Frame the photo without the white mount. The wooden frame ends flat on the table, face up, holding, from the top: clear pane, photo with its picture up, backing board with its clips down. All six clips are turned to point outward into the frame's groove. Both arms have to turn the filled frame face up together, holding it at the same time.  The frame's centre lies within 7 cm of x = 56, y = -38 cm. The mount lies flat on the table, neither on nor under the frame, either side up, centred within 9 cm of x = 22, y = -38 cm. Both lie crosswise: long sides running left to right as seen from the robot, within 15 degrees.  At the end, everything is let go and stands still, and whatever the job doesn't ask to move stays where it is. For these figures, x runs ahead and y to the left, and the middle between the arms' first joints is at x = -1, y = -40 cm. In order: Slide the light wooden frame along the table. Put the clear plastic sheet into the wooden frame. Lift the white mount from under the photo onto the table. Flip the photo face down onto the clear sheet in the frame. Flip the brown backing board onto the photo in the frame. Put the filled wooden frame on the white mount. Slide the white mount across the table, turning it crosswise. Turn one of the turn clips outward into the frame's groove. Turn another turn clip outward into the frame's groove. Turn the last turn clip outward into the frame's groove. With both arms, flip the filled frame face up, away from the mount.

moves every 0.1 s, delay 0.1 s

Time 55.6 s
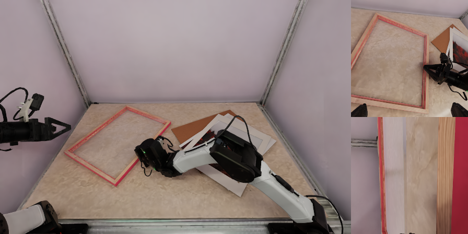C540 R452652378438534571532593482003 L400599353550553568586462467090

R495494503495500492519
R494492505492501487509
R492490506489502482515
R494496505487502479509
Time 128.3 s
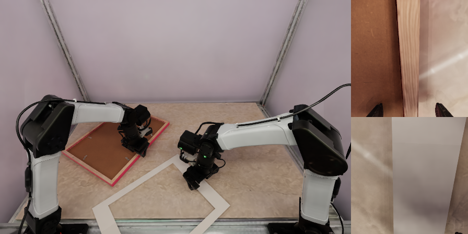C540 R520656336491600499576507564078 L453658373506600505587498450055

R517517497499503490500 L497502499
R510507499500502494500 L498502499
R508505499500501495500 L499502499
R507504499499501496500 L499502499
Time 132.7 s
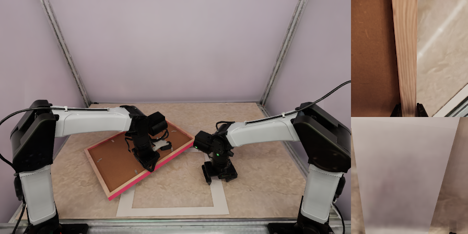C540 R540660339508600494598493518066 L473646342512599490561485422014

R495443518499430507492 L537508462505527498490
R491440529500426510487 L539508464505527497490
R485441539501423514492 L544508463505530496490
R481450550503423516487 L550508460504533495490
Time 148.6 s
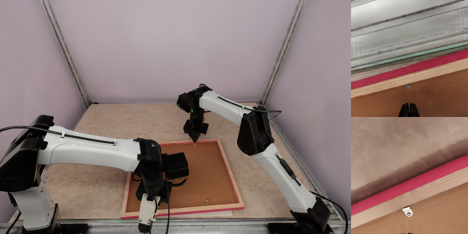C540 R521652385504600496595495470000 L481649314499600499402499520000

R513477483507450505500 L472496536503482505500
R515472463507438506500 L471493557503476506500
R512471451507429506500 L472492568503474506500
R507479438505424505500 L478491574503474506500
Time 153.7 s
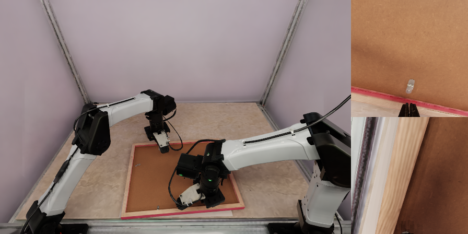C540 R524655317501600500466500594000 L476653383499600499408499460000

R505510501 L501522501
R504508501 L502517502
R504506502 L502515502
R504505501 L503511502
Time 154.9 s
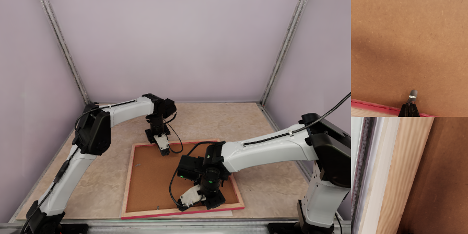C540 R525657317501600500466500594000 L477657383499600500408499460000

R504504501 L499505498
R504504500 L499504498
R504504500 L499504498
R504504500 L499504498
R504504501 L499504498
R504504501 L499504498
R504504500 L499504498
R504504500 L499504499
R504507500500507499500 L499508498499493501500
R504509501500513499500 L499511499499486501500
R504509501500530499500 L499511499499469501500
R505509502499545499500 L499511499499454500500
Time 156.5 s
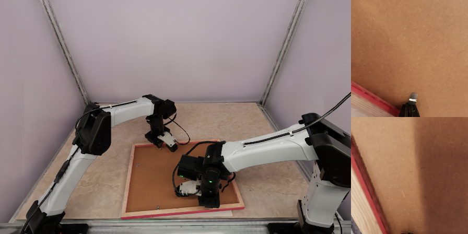C540 R525657318501600501521499598000 L476658383499600499443499418000

R507509499499582499500 L499511499498414501500
R508509499498583499500 L500511499499413500500
R508509498498584498500 L500511500499413500500
R508509497498584499500 L500511500499413500500
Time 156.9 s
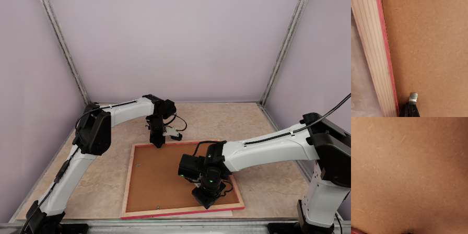C540 R525657318500600501581499558000 L476658383499600499515499401000

R508509496498584498500 L500511500499413501500
R507509496498584499500 L500511500499412501500
R506509495497577499500 L500511500499412501500
R506509494497571499500 L499511501499412501500
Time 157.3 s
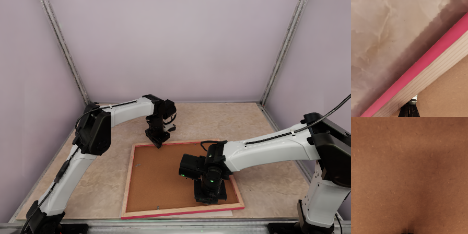C540 R525657318501600502599499486000 L476658382500600498580499440000

R505509494497556499500 L499511501499419501500
R505509494498545499500 L499511501499426501500
R504509495498529499500 L499511502500440501500
R504509495498518498500 L499511502500452501500
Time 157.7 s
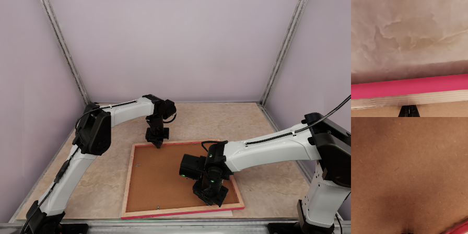C540 R526657318501600501579500439000 L477658382500600498600500507000

R504503495498509498500 L498511502500468502500
R504497495498505498500 L498511502500480502500
R501490495498503498500 L498503502500488502500
R497482495 L498496502500492502500
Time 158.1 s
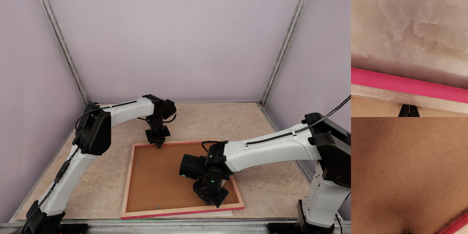C540 R526657318501600501572500431000 L477658382500600498594500535000

R495476493 L499489503500494502500
R494470493 L500481505501496501500
R497477495 L500475505501496501500
R502483496 L500468505502497500500
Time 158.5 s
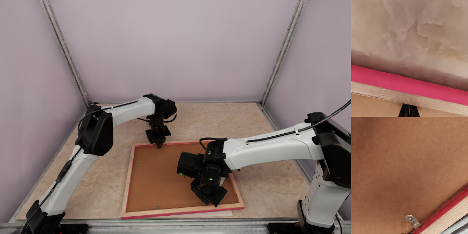C540 R523653317500600499572499430000 L477658382499600496593503538000

R504488498 L500469505503497499500
R503489499 L499471504504497499500
R501489500 L498475503504497499500
R500489500 L499476505504497498500
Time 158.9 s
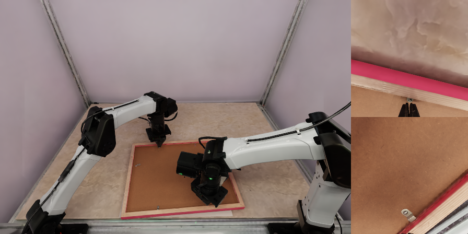C540 R524651316503600498571497430000 L477656381497600494593505538000

R500490501 L500476506505497498500
R500493501 L501476506505497498500
R501496501 L501477507505497498500
R501497501 L501480506505498498500
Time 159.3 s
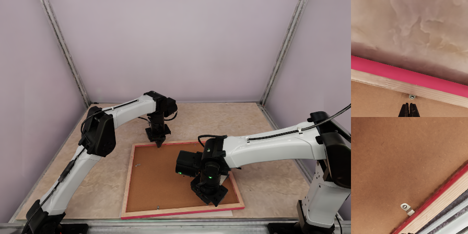C540 R524650316503600498571496430000 L477654381497600494592505539000

R500497502 L500485504504498498500
R499497502 L499489503503499499500
R499498502 L499491502
R499498502 L499495502
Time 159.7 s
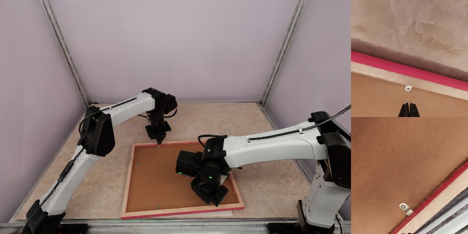C540 R524649316503600498571496430000 L477651382500600497591502540000

L498501501
L498504501
L499505500
L499504500
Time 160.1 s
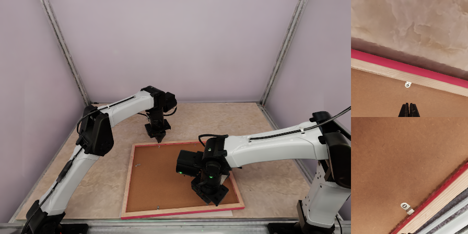C540 R524649316503600499571497430000 L477649383500600499591501541000

L500504499
L500504500
L500503500
L501503500
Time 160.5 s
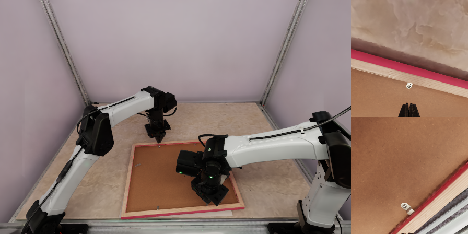C540 R524649316503600499571497430000 L477649383499600498591501541000

L501502500
L501502501
hold
hold
hold
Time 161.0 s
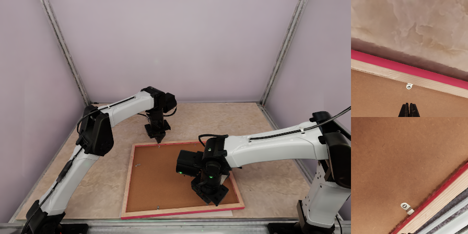C540 R524649316503600499571497430000 L477650383499600498591501541000

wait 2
R502497501500488500500 L499497499501496499500
R505495503499477500500 L499492498502492497500
R510491509499461500500 L489489487503487497500
R516489514499449499500 L483479480505482495500
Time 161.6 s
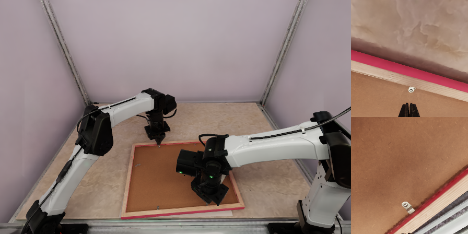C540 R524648316502600499581498441000 L475653381498600496590504544000

R524490521499437499500 L472474468506479494500
R529491526499429498500 L468473464507476494500
R533494528499426497500 L466483462506477495500
R536499526499424496500 L467492462504478496500
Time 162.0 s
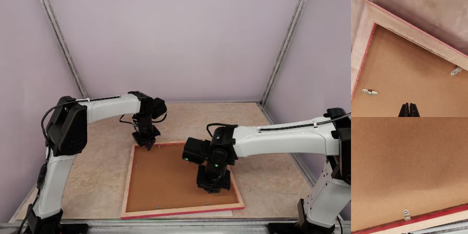C540 R528644323499600501599501485000 L465647368499600498582502558000

R538503525499423495500 L472502468502483498500
R539506524499423495500 L475507472500488500500
R539508523499424495500 L487510486500492500500
R539508524499425495500 L495514495501495499500
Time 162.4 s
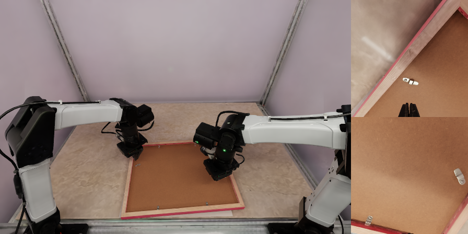C540 R536641333498600502588501548000 L454647356499600498572503569000

R535510522498432495500 L501513501501497499500
R532511519498439495500 L501513502
R527514512497455496500 L501508502
R523516506496469496500 L501506501
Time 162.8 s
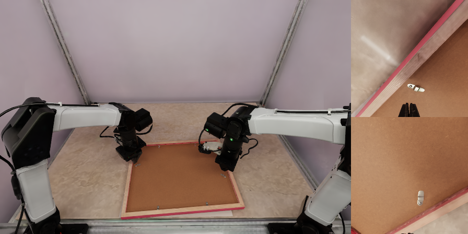C540 R544641343498600502548499588000 L454650356500600499571501570000

R517522500496481496500 L500505500
R512525496496489497500 L499504499
R508527494497493498500 L499504499
R506526496497496498500 L498504498
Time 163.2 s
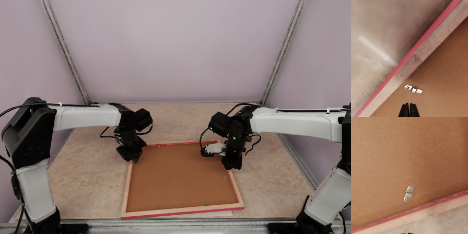C540 R548644344500600501529499596000 L454651356500600500571500571000

R504521497497498499500 L498504498
R504517498497499499500 L499504498
R505516496496499498500 L499504499
R506516495496499497500 L499503499
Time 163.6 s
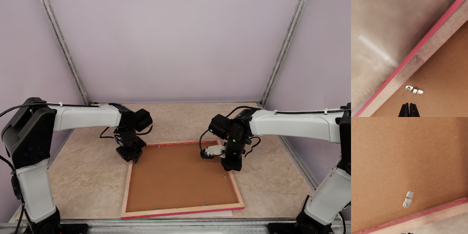C540 R548646345499600502528498596000 L454651356500600499570501571000

R507516494496499497500 L499503499
R507516494496500497500
R506515495496500497500
R503509497497500499500
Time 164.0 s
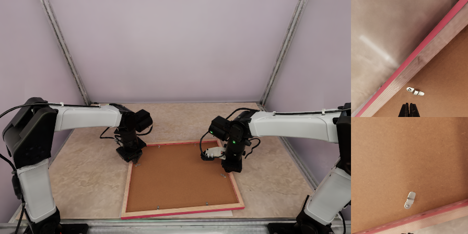C540 R549648344500600501528499596000 L454651356499600499570501571000

R500504499
hold
hold
hold
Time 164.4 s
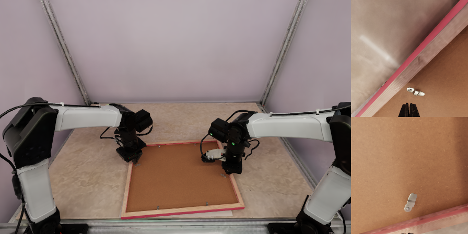C540 R549650344502600499528500596000 L454652356499600498570502571000

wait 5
R495504503 L503503502
R490509506 L505507505
R491513506 L505510505
R492515505 L505510505
R495512504 L505507504
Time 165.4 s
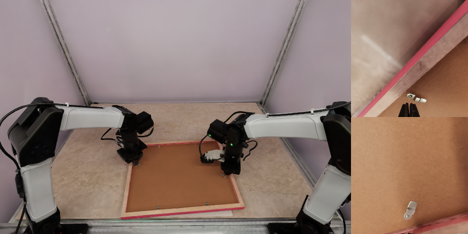C540 R549652344502600498528501596000 L454655356498600497570504571000

R497511502 L503506503
R499511500 L502507501
R499511499 L501507501
R499511499 L501507501
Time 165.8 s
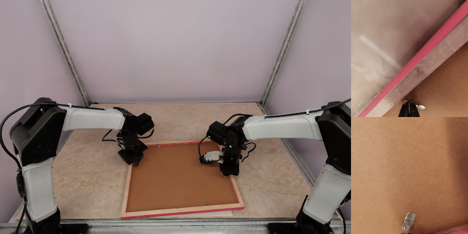C540 R548655344501600499528501596000 L454657356499600498570503571000

R499511500 L501507501
R499509500 L501507500
R498507500 L500507500
R498505500 L500506500
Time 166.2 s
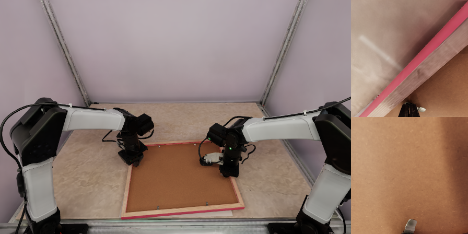C540 R548657344501600499528500596000 L454657356499600498570503571000

R498505500 L500506500
R499505501 L500507500
R499505500 L500506500
R499505501 L500506500
R499505500 L500506500
R499507501500506499500 L500509499501506499500
R499509501500512499500 L500512500501513499500
R499509501500528499500 L500512499500530499500
R499509501500541499500 L501512499500545500500
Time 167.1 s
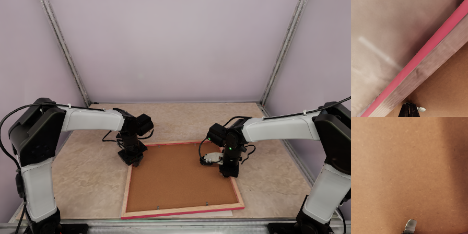C540 R548657344501600499533500594000 L454657356500600499573501568000

R499508501500556499500 L500512499500560501500
R499508501500565500500 L500512498500571500500
R499508501500571500500 L500511498500578500500
R499508502500574500500 L500511498500582501500
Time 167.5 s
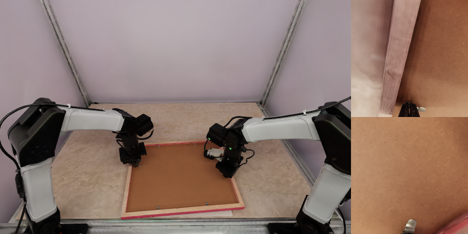C540 R548657344501600499578500563000 L454657356500600498599500517000

R499508502500576500500 L500512498500583501500
R499509502500577500500 L500512499500584501500
R499508502500578499500 L500511499500585501500
R499508502500578499500 L500511499500586500500
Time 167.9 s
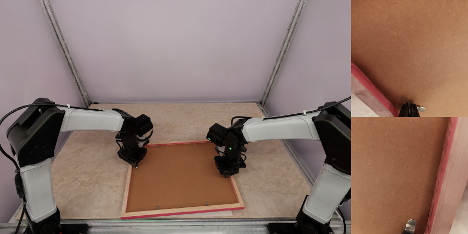C540 R548657344502600499600499508000 L453657355500600498589499454000

R499508502500578500500 L500511499500586500500
R499508502500578500500 L500512499500586500500
R499508502500572500500 L500511499500585500500
R499508501500566500500 L500511499500585500500
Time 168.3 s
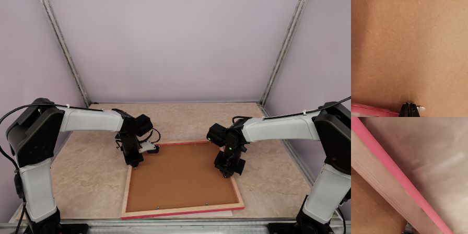C540 R548657344502600498581498442000 L452657356499600498533499406000

R499508501500552500500 L500512500499585500500
R499508501500541500500 L500511500499585500500
R499508501500527499500 L500511500499578500500
R499508502500517499500 L500512499499572500500
